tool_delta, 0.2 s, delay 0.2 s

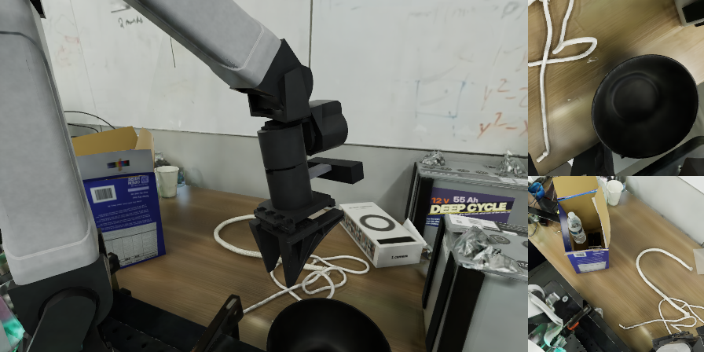R 15 247 296, 17 98 -5, 55 -14 -82, 44. Camera 419, -1 34 94, 100 2 0

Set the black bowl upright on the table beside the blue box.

R511487535496500499499
